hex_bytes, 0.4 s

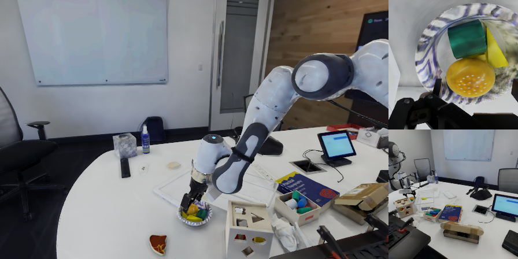R 7 622 749, -20 97 14, -60 -1 -80, 87. Camera 681, 1 35 94, 100 -3 0

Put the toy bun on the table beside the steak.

7F17FC847800800800012
